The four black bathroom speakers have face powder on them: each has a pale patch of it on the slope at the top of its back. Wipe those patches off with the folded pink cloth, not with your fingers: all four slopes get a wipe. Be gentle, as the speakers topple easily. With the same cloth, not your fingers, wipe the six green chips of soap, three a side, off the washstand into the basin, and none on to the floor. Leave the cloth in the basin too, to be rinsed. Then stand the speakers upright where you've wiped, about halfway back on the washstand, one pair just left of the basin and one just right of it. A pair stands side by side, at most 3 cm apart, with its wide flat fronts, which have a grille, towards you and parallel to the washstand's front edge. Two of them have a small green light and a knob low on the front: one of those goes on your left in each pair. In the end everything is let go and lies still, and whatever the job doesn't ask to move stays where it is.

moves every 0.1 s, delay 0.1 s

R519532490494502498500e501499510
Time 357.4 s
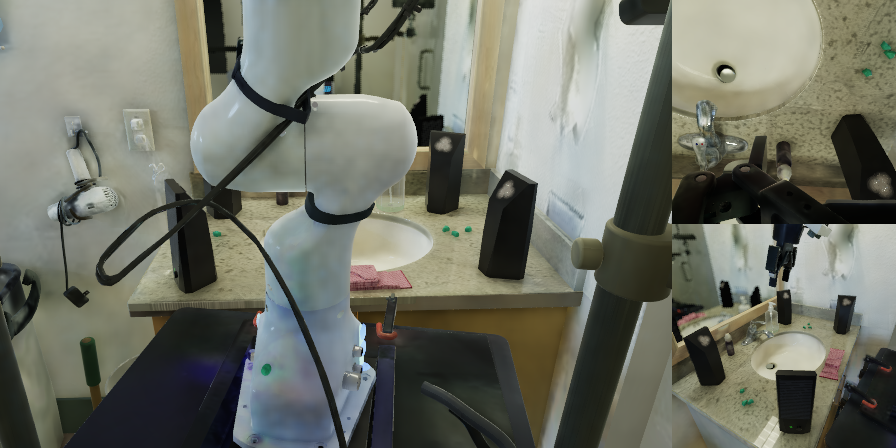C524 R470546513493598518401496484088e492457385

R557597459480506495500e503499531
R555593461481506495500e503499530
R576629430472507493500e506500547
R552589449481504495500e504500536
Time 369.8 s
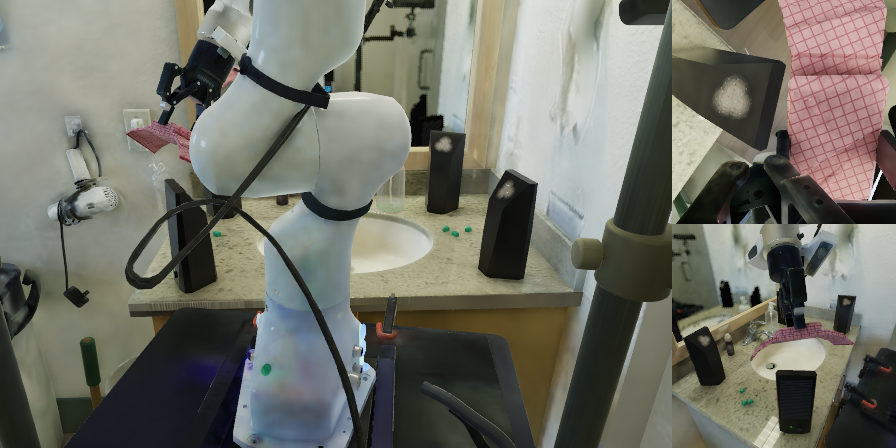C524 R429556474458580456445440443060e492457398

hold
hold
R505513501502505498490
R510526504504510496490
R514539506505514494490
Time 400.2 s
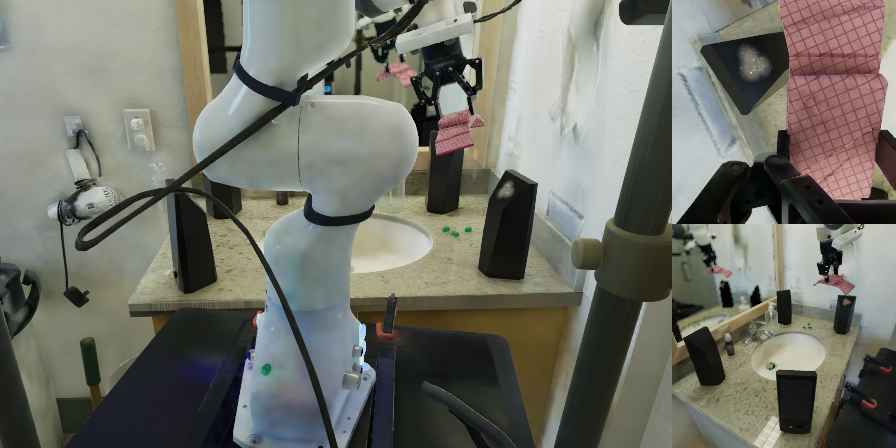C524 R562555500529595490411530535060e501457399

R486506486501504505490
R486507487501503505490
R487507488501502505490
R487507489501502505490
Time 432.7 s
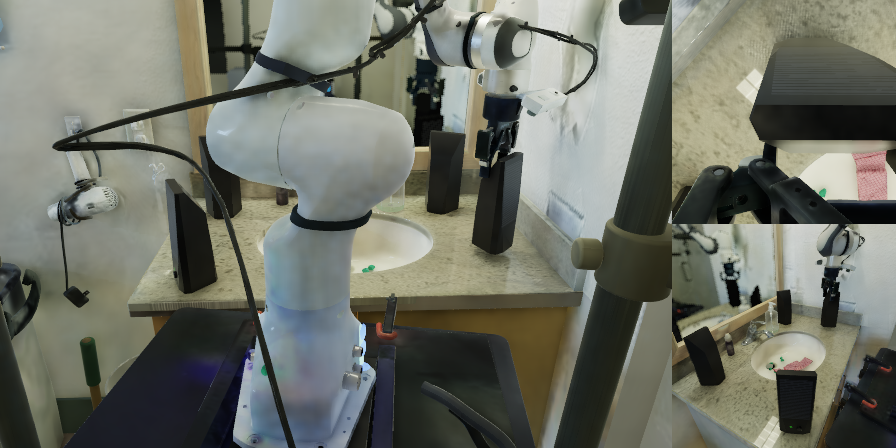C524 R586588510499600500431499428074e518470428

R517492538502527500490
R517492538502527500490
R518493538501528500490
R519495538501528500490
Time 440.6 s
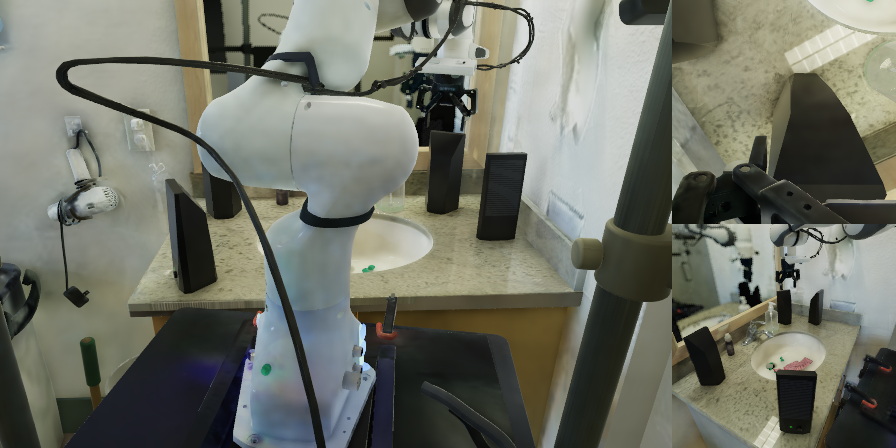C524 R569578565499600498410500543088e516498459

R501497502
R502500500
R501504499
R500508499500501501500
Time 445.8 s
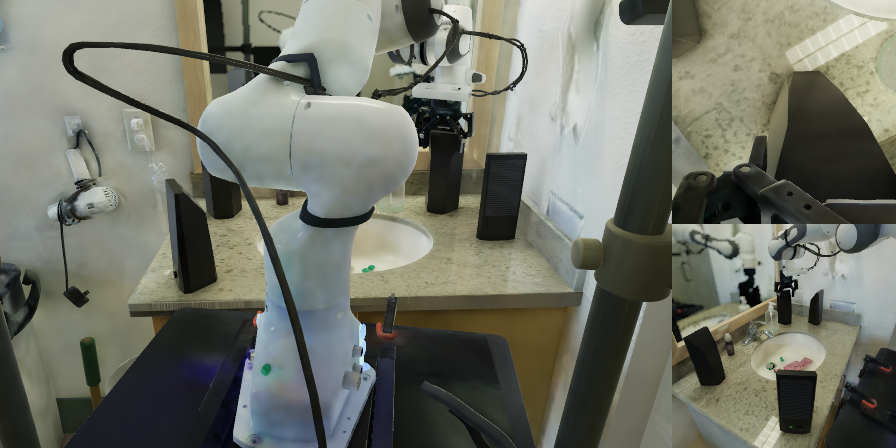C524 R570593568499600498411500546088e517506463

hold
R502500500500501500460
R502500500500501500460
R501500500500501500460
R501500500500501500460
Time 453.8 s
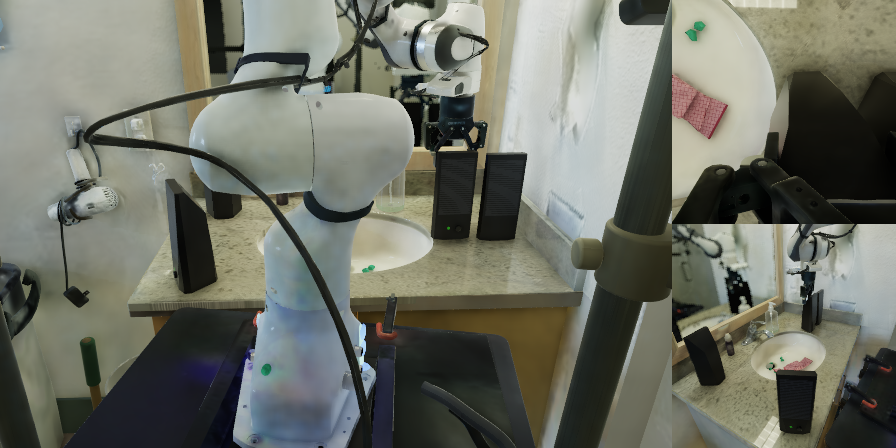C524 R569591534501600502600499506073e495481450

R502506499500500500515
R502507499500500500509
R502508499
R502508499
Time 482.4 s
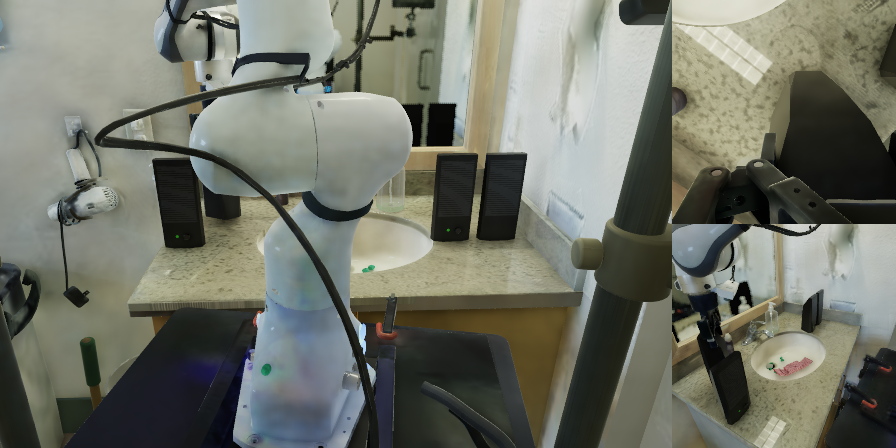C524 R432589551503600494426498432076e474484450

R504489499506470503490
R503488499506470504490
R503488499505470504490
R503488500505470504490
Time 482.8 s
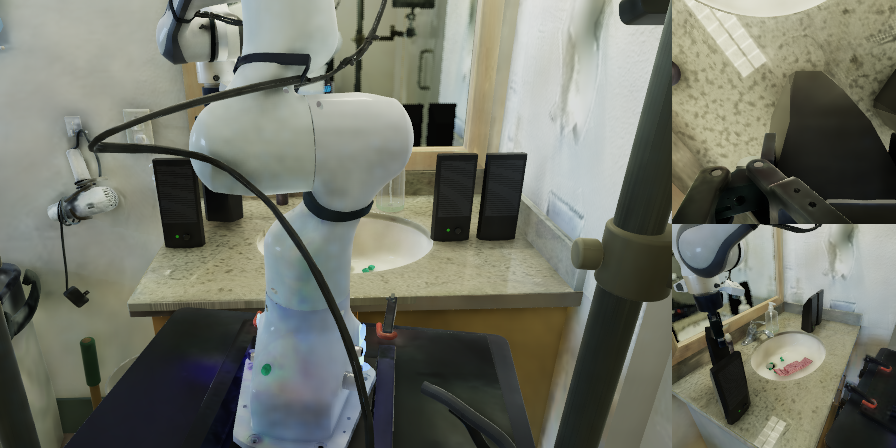C524 R434589547503600494448497415076e476481448

R504488501506470503490
R503488501506470503490
R503489501506470503490
R502488500506470504490
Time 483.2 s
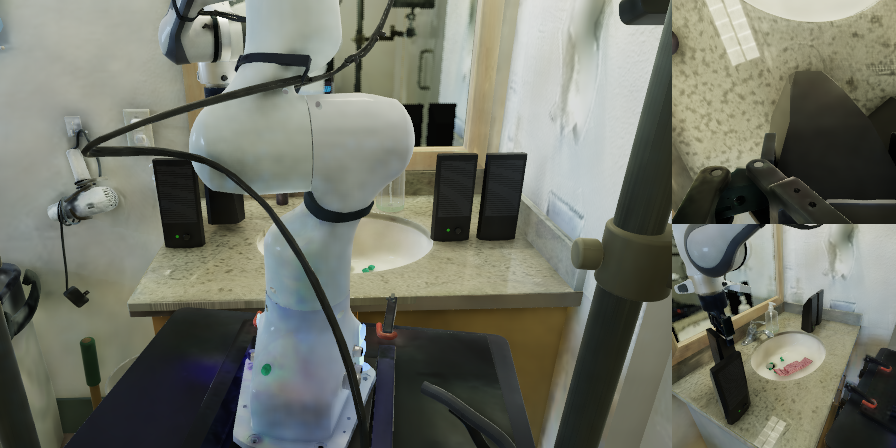C524 R436589545504600494474495404076e479479446

R502488501506470504490
R502488501506470504490
R502488501506470504490
R502488501505470504490
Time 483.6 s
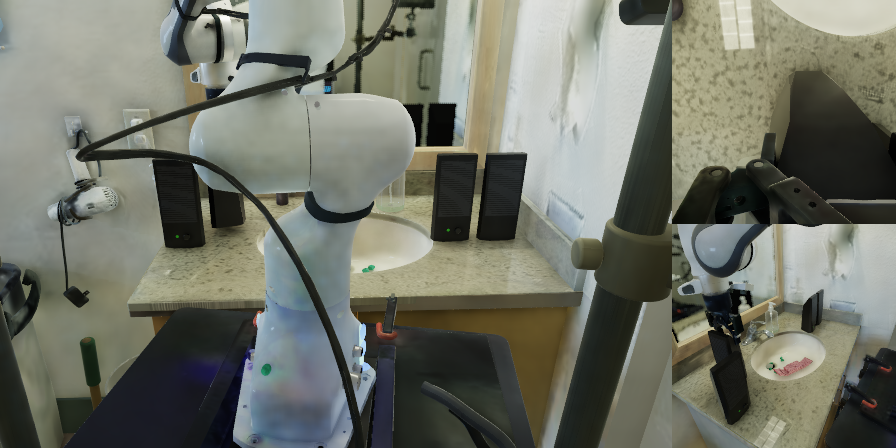C524 R438589542503600495502495400076e481477444

R501488501505470503490
R501488501506470503490
R500489501506470504490
R500489501506470504490
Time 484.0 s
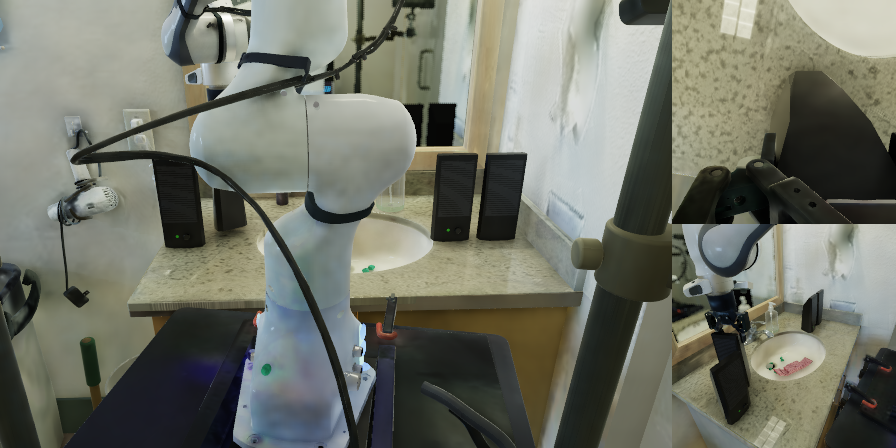C524 R439589539504600495530494405076e482475442

R501488501506470504490
R501488501506470504490
R500488501506470504490
R499488501506470504490
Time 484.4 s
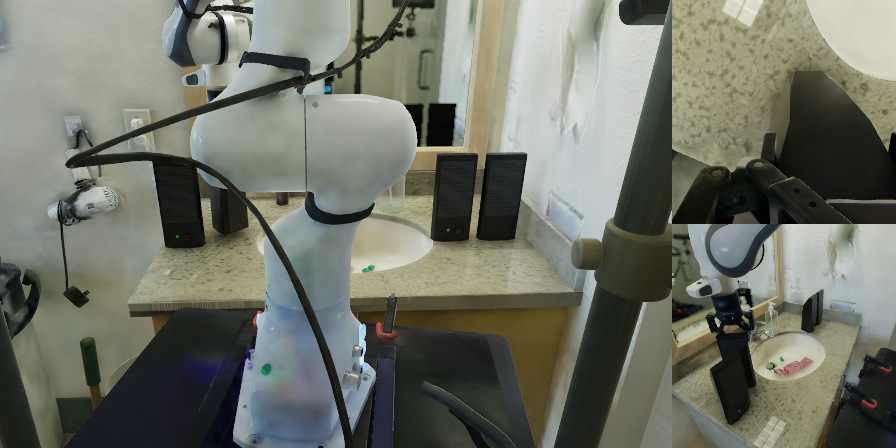C524 R440589536503600495556494417076e484473440

R499488501506470503490
R499489500506470503490
R498489500505470503490
R498489500505471504490
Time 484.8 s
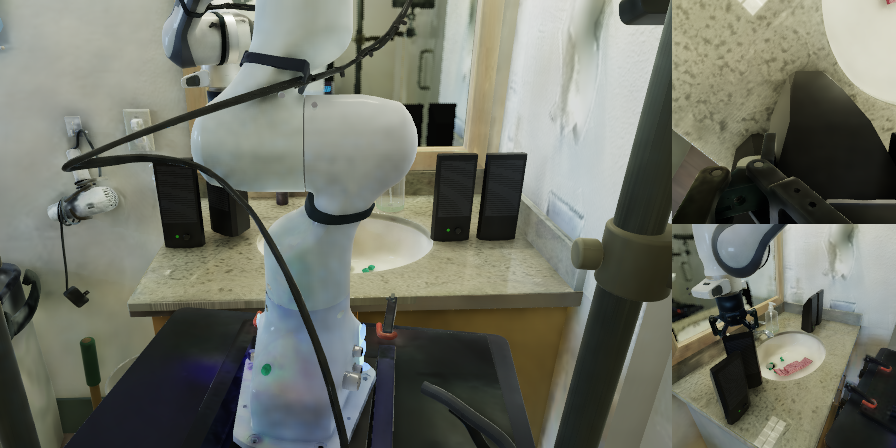C524 R441589533504600495577494436076e485472438

R498489500505471504490
R498490500506471504490
R498491500506470504490
R497493499506470504490
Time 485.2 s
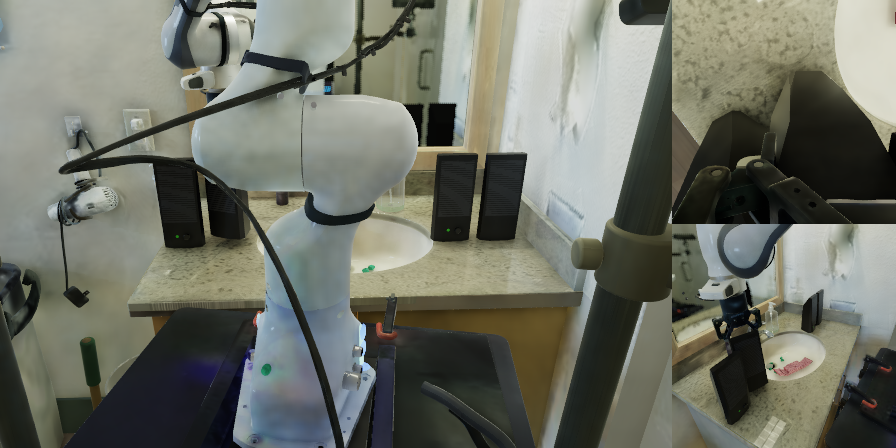C524 R441589529503600495591495460076e486470436

R496494499506470504490
R496495499506472504490
R496495501506475503490
R496494502506478503490
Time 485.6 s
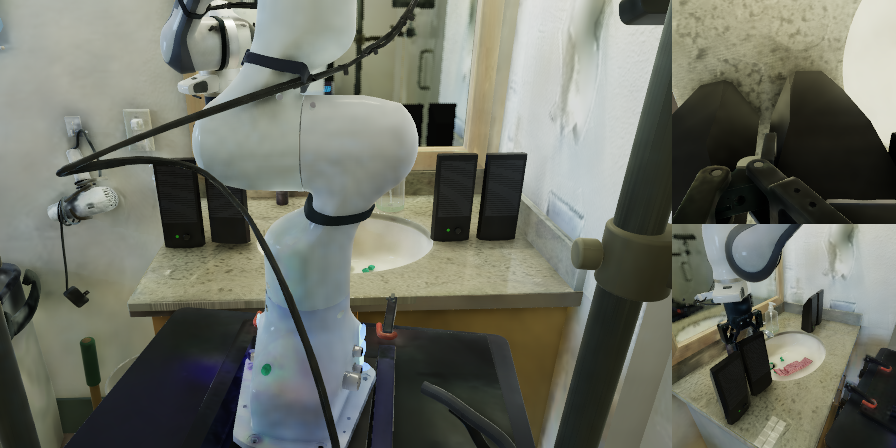C524 R441591526503600496599497486076e487469434

R496495505506483503490
R496496508506488504490
R496497509506491504490
R497496511505493503490
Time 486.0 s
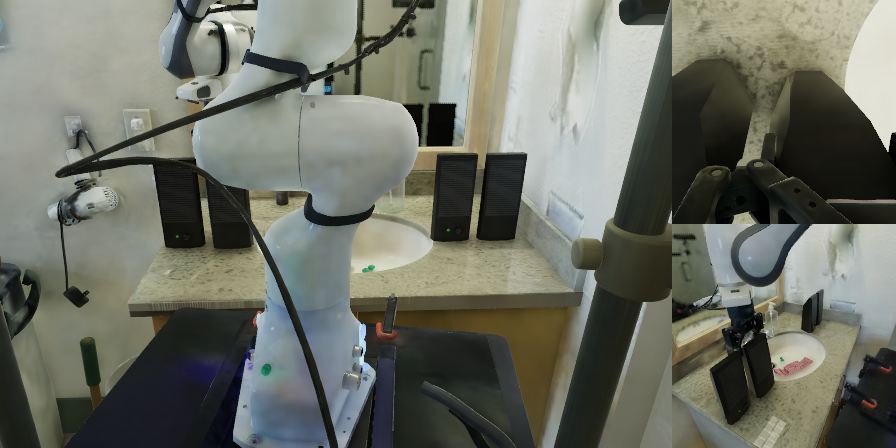C524 R441592523503600496600497501076e487468434

R496496511505495503490e507500500
R496496511505496503490e507500501
R496496512505497504490
R495496514505498504490
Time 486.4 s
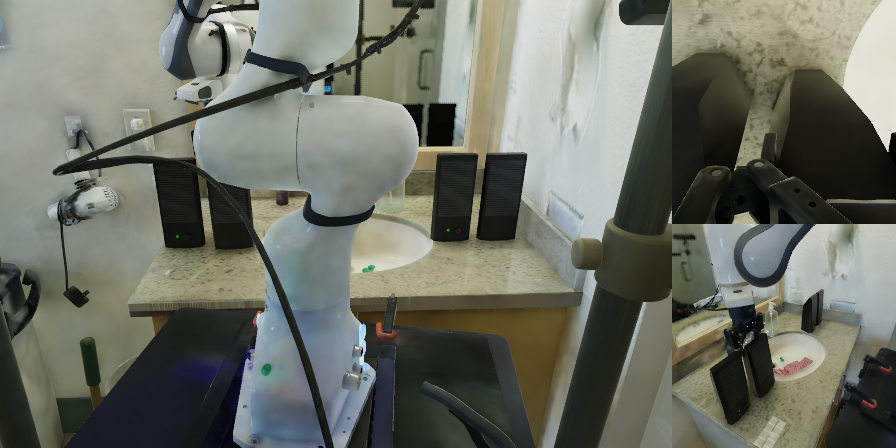C524 R441592523503600497600497505076e488468433

R494496514505498504490
R495496512504498503490
R495497508502499502490
R497498505
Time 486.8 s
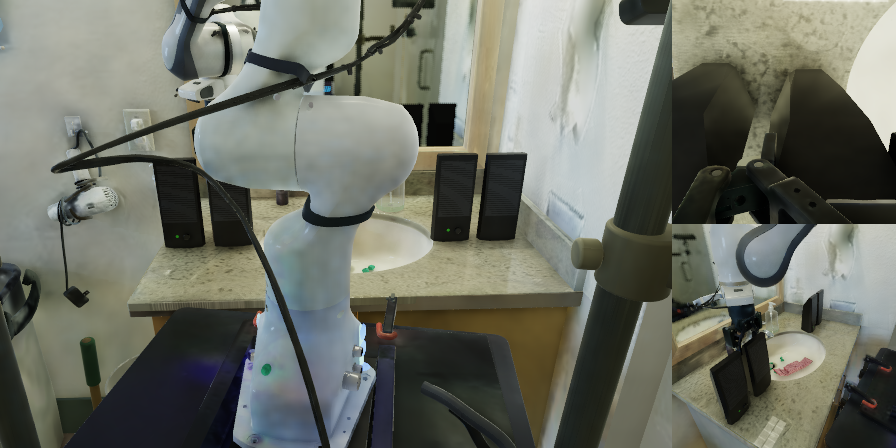C524 R441592525501600500600499506076e489468433

R498499503
R498499503
R499499502
R499499502
R499503502
R499508502
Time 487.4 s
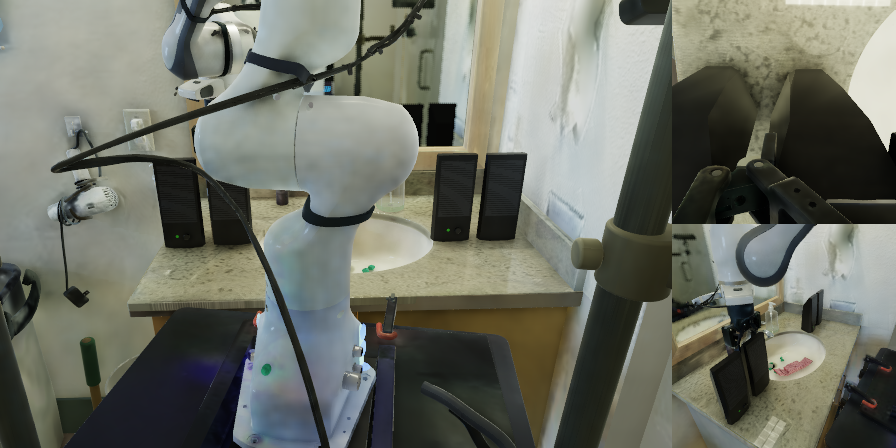C524 R440591526500600501600500506076e489468433

R499508501
R500506501
R500503501500500500514
R500503501500500500512
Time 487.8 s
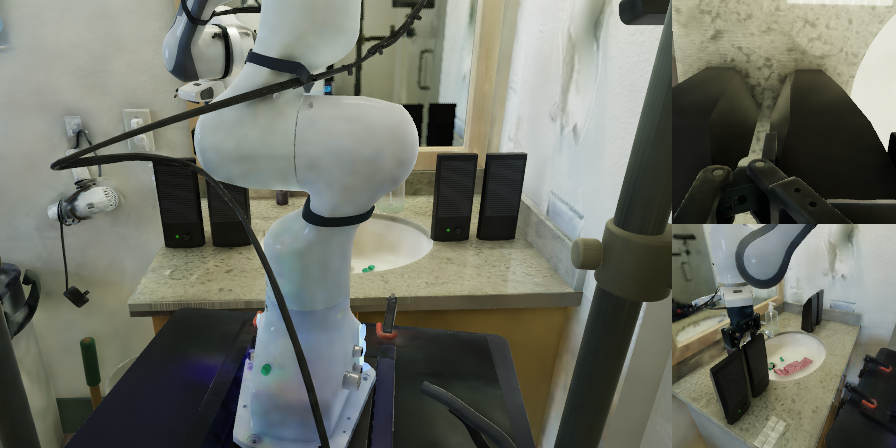C524 R440593526500600501600500506075e489469434

R500503501500500500512
R501504499500500500507
R502506496
R502507496
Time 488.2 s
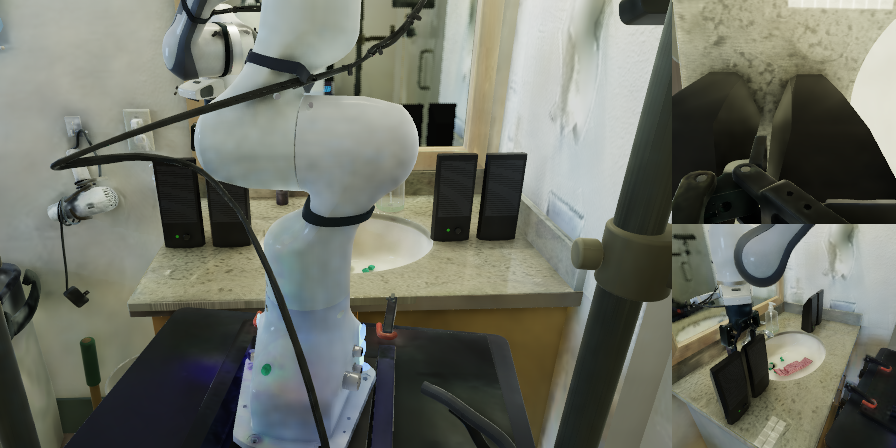C524 R439592527500600502600500506087e489469434

R502506496
R502505496
R502503497
R502501498
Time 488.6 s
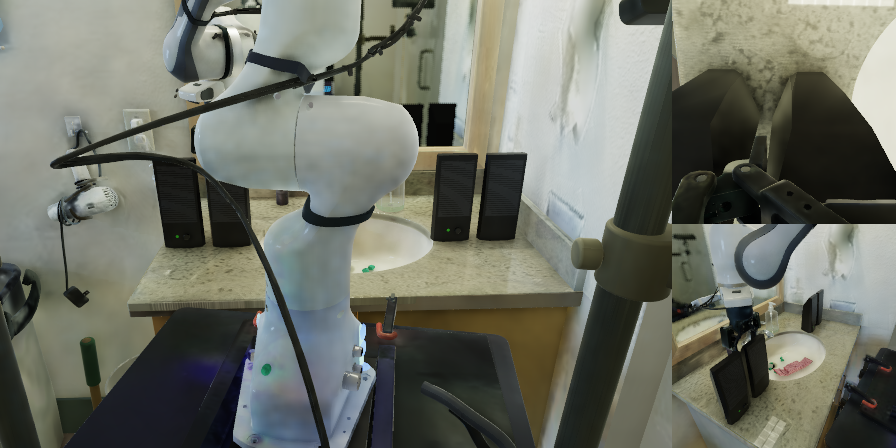C524 R440593526500600501600500506087e489469435

hold
R501487504
R501473508
R500455509
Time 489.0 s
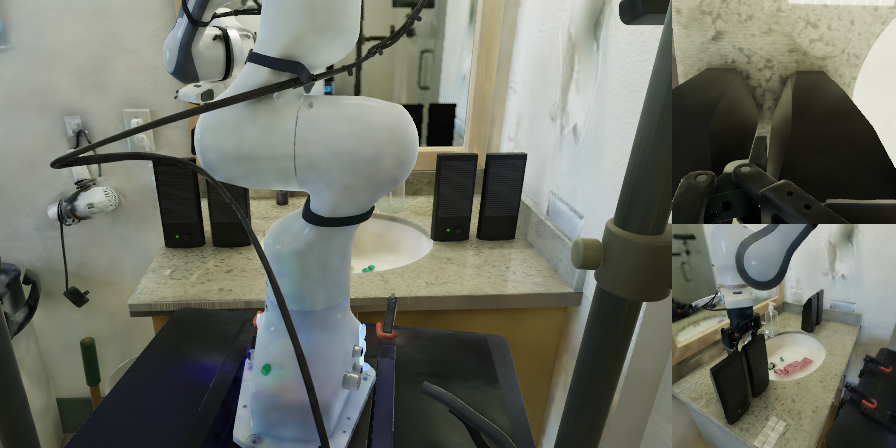C524 R440593527499600501600500506087e489469434

R499439507
R488431500
R477429495e498489479
R466431491497500500500e497492485
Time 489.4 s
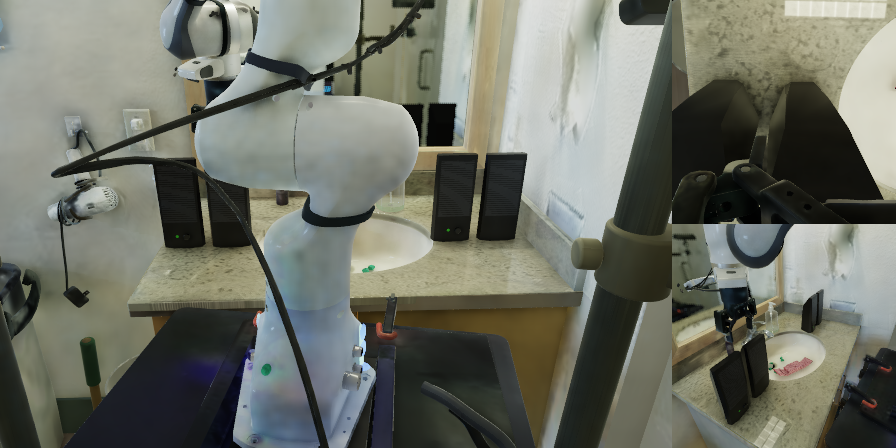C524 R439579531501600504600499507087e489467430

R461435490496501501500
R459438491496502501500
R458439492496503501500
R469455492496504502500
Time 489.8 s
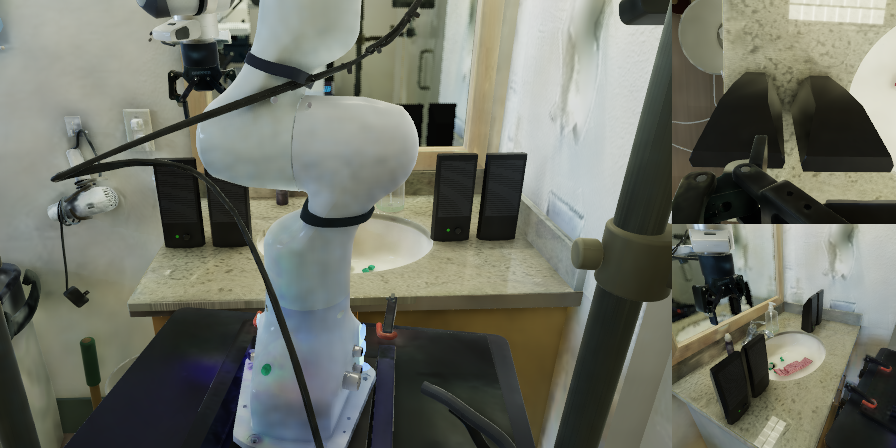C524 R429561530502600505600498509087e488465427

R479471493495504502500
R489486492495503502500
R493493492495503502500
R493495492495503502500
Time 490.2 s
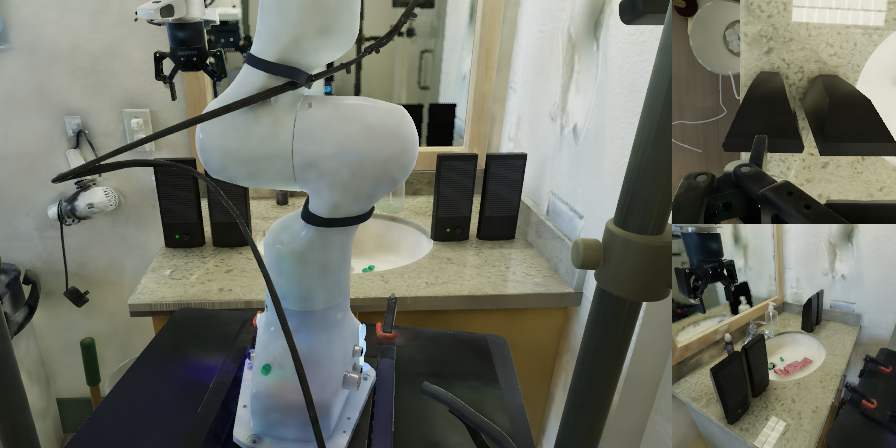C524 R425553530502600505600498509087e486465426

R493495492495503502500
R493495494496503501500
R494497497497502501500
R495499499
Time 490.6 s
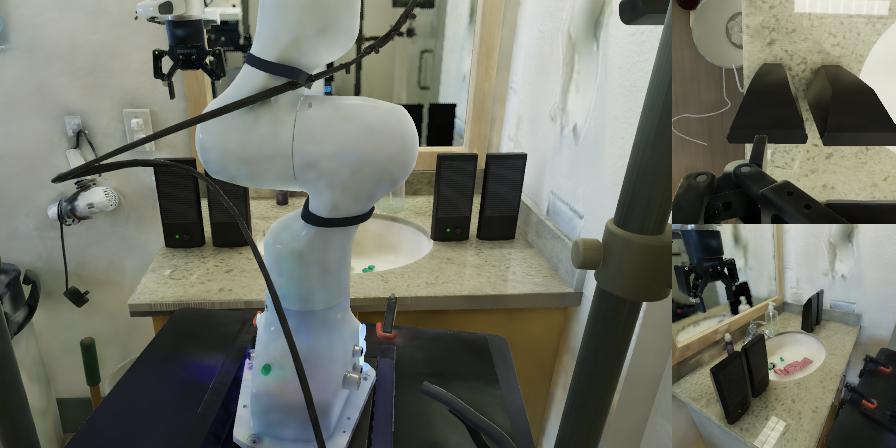C524 R424552528501600502600499507087e486465426

R497500500
hold
hold
hold
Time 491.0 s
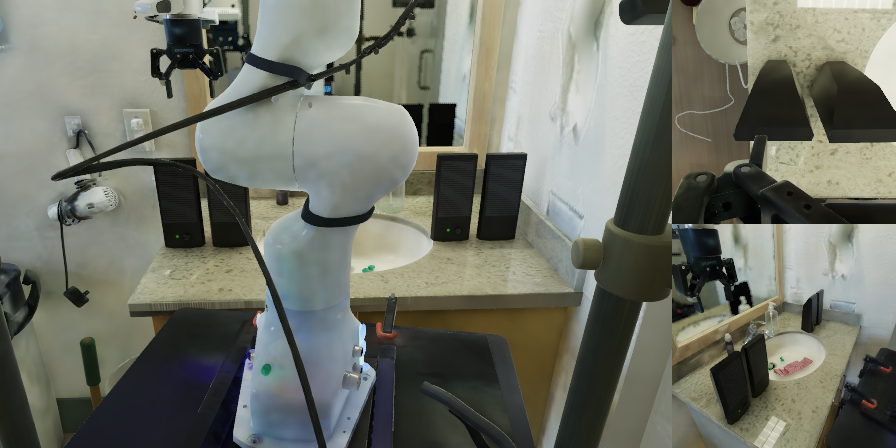C524 R423552528500600500600500506087e486465428

hold
hold
hold
hold
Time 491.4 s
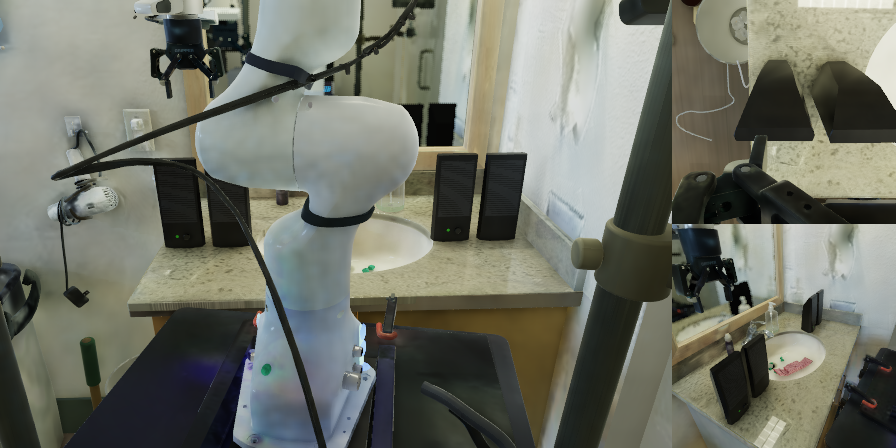C524 R423552528500600500600500506087e486465428

hold
hold
hold
hold
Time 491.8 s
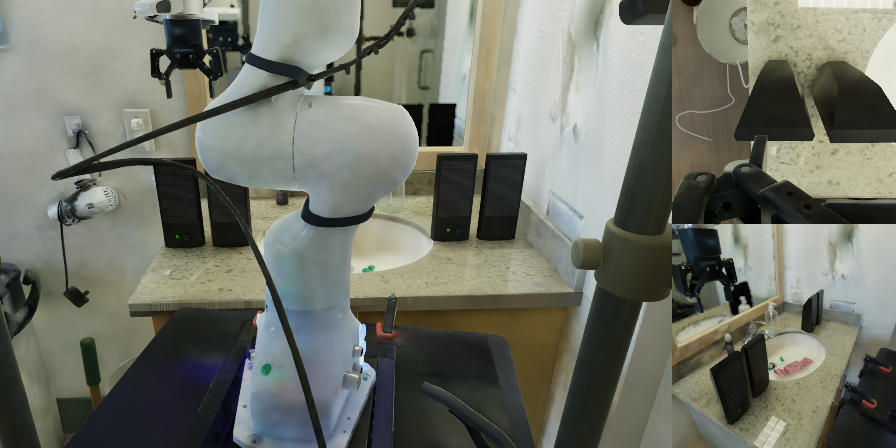C524 R423552528500600500600500506087e486465428

hold
hold
hold
hold
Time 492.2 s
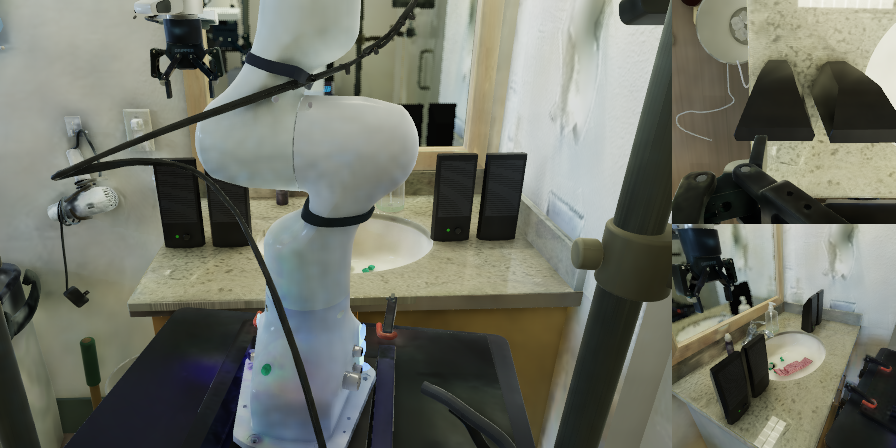C524 R423552528500600500600500506087e486465428

done
